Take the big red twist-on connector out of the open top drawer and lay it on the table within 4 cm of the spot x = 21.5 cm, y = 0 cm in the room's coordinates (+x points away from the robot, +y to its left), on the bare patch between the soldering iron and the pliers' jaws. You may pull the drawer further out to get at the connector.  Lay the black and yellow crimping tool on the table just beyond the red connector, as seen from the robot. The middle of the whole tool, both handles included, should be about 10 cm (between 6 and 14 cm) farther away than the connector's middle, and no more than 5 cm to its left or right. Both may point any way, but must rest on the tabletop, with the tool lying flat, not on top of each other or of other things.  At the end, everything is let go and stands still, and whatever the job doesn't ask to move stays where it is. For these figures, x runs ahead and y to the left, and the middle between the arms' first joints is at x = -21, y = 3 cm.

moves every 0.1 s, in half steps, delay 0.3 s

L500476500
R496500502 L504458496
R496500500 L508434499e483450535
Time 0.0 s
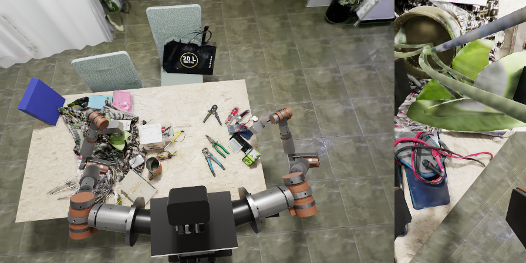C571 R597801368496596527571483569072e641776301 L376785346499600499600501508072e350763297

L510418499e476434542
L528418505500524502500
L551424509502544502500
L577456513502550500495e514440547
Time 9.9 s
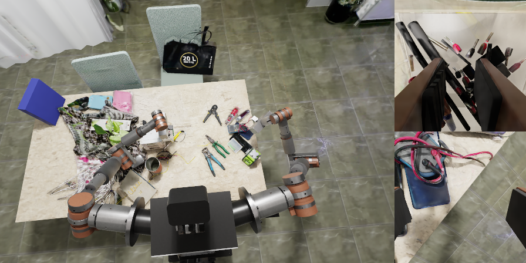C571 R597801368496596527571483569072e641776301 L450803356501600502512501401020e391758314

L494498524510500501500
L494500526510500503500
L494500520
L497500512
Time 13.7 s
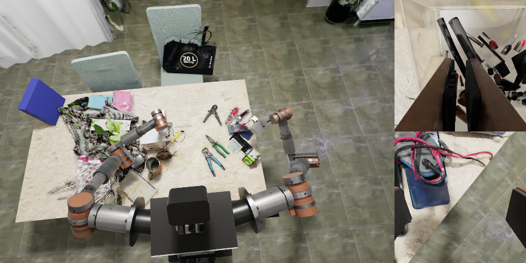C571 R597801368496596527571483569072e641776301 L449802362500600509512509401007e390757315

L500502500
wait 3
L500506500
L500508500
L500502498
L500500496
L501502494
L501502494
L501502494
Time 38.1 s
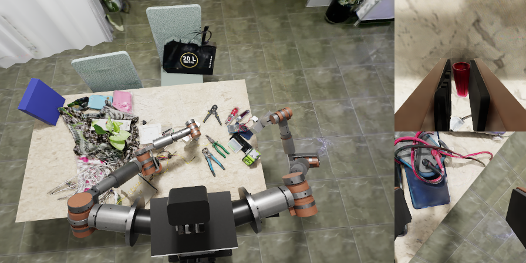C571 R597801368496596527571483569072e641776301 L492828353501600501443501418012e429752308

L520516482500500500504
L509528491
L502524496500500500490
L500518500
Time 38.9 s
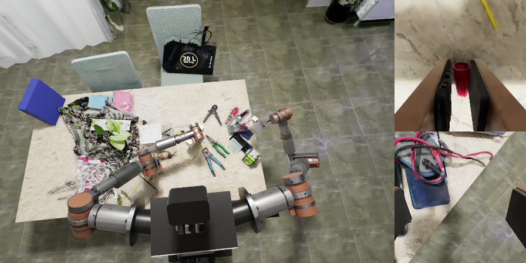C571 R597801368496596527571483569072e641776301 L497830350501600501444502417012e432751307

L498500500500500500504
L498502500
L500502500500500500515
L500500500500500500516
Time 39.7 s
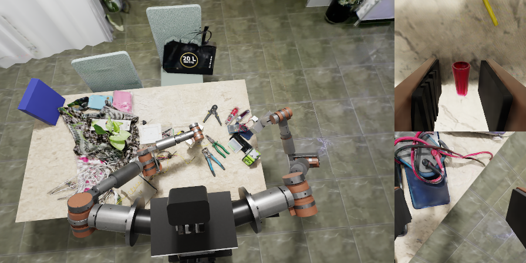C571 R597801368496596527571483569072e641776301 L497831350501600501444502417027e432751307

L500480500
L500462500
L502438500
L502418502
L504394504
L502380502
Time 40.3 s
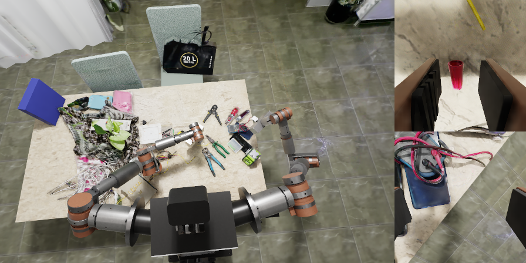C571 R597801368496596527571483569072e641776301 L497826348501600500443501418027e431750308

L488376501
L474376502
L438400500
L408422498
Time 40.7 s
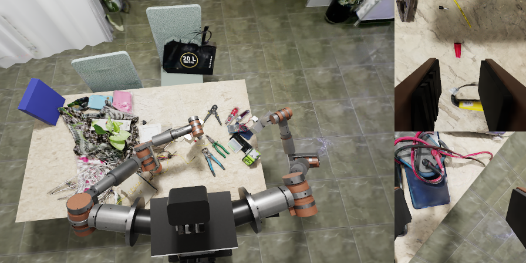C571 R597801368496596527571483569072e641776301 L496802348501600500443501418027e429745313

L388456496
L376478493e390524520
L384488493e392516516
L394492496
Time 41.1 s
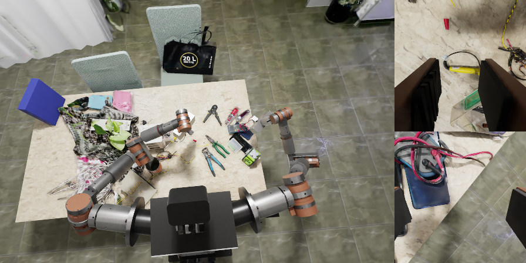C571 R597801368496596527571483569072e641776301 L481781348501600501443502418027e417743318

L418492498
L436494496
L468498497
L492500501e486490505
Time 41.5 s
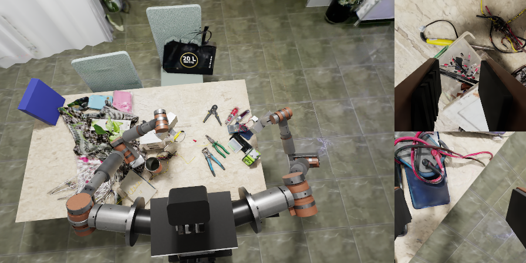C571 R597801368496596527571483569072e641776301 L457778346501600501444502418027e398747320

Le491490505
hold
hold
hold
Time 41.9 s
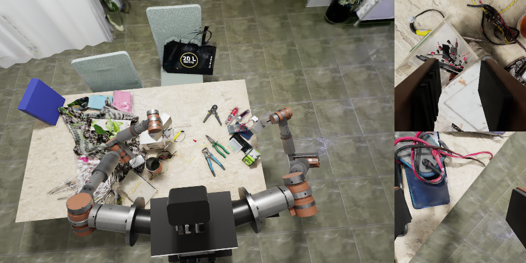C571 R597801368496596527571483569072e641776301 L451779345501600500443501418027e391748320

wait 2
R477500510498512502500
R454500518496526504500
R425498525493536505500
R409498532491544505500
R398496537491548507495
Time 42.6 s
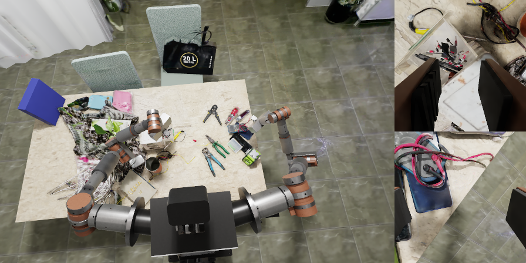C571 R594801369498597526576485563072e636777303 L451779345501600501444501417027e391748320

R394496538491550507495e381480549
R394494536489550507492e384472543
R394494536489550507493
R394496536491550507492
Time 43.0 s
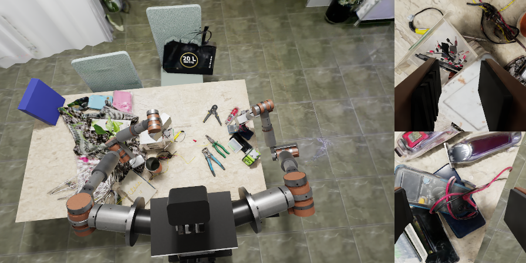C571 R576802376502598519594492532069e612776313 L451779345501600501444501417027e391748320

R392496534489550507493
R397508533489552507492
R397516533489552507493
R405534529489550507493
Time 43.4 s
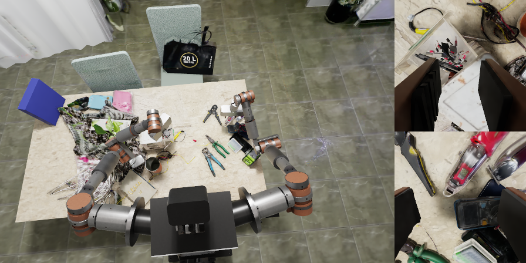C571 R554802384504599510600497493058e587769320 L451779345501600501444501417027e391748320

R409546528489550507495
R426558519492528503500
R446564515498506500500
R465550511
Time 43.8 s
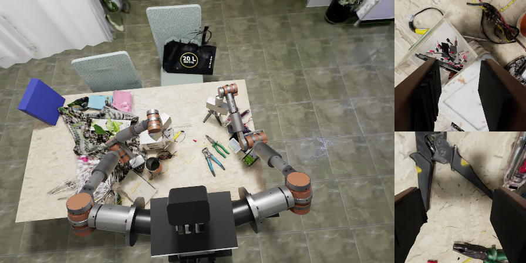C571 R533809391501600501588500453048e567757324 L451779345501600501444501417027e391748320

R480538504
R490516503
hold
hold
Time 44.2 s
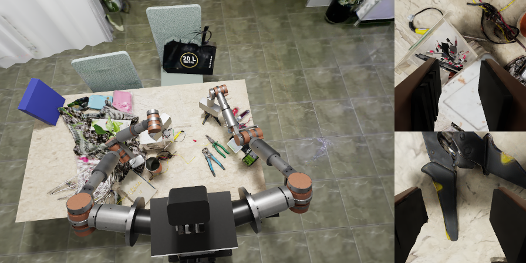C571 R523821395500600500584499446047e560747327 L451779345501600501444501417027e391748320

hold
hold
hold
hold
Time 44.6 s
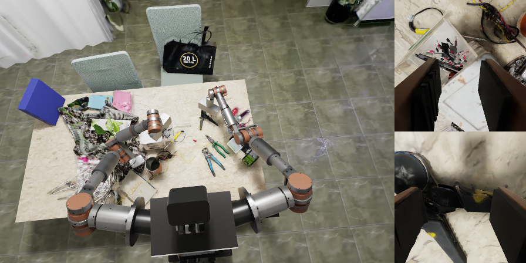C571 R522822395500600500584499446047e560746327 L451779345501600501444501417027e391748320

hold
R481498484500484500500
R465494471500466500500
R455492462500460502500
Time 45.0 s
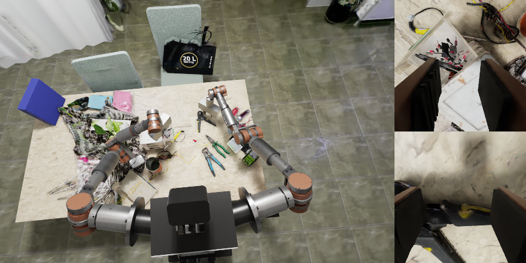C571 R522822395500600500584499446047e559746327 L451779345501600501444501417027e391748320

R454492458498458500500
R454502458498456500500
R454506460500456500500
R463514466500470500500
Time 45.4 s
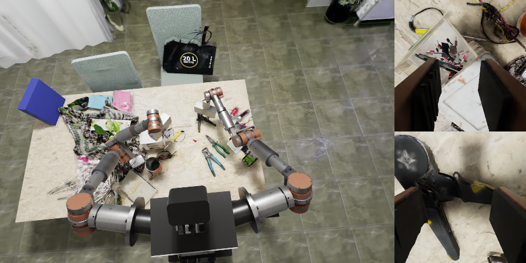C571 R515820389500600499595500468047e557748324 L451779345501600501444501417027e391748320

R468518473500484500500e500504496
R483512484500492500500e506502503
hold
hold
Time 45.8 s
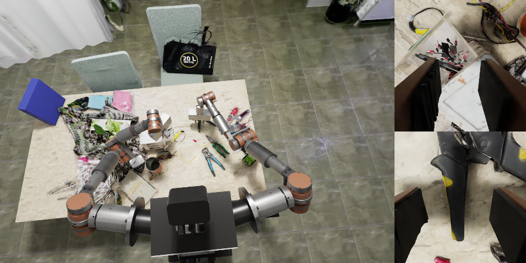C571 R505822380500600499600500495047e553749321 L451779345501600501444501417027e391748320

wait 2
R504506504
R507514507
R508518505
R506518503
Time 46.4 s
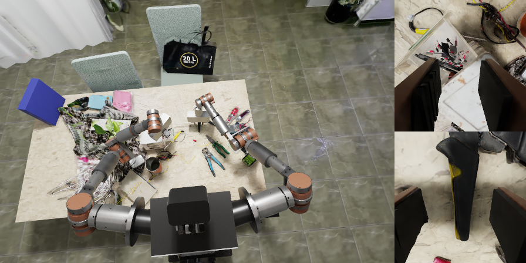C571 R504824379500600499600500497047e554749321 L451779345501600501444501417027e391748320

R502518500
R500518500
R500518500e510502505
R500518500e511502507
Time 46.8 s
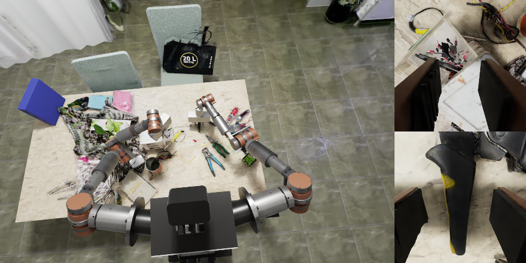C571 R505828380500600499600500497047e555749322 L451779345501600501444501417027e391748320

R502510500e508506501
Re506508499
hold
hold
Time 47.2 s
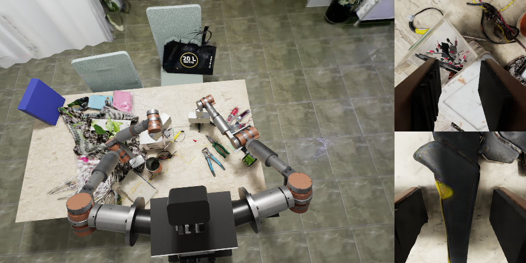C571 R505831381500600499600500497047e555748323 L451779345501600501444501417027e391748320

hold
R500500500502500500462
R500500500502500500462
R500502500500500500483
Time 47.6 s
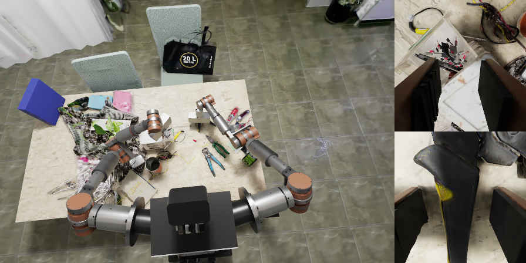C571 R505831381500600499600500498047e555748323 L451779345501600501444501417027e391748320

R500500500500500500485
R500498500500500500485
R500500500500500500485
hold
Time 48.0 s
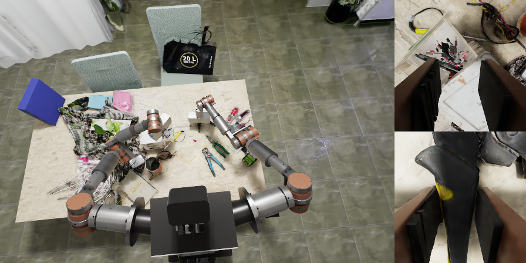C571 R505831381500600499600500498025e555748322 L451779345501600501444501417027e391748320

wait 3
R500486500
R500472500
R498470496500486500490
R495466493500474500490
R489474485500468500490
R486482477502464502490
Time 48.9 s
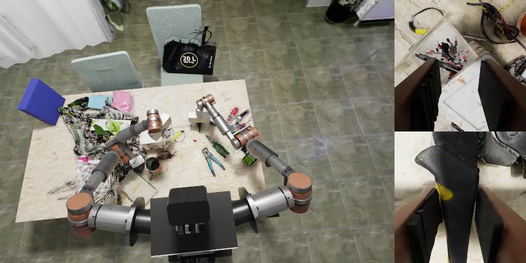C571 R505828380500600499600500500025e556749322 L451779345501600501444501417027e391748320

R484492472502464502490
R485502468500464500490e510508499
R483502470500464498490e508502503
R484500472500462498490
